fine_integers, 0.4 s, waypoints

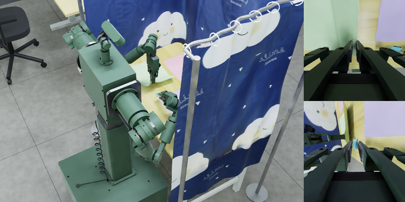R 347 39 94, 8 85 -53, -7 -52 -85, 17. L 375 192 82, 0 0 -100, -5 -100 0, 8. Camera -506 -1321 1781, 34 59 -73, 87 -50 0
34670,3925,9446,-21231,1209,-484,1698,37519,19189,8212,31392,-732,-11,836

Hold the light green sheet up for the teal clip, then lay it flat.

40227,10773,9171,-21244,1107,-466,0,37497,19192,8213,31386,-823,-28,0
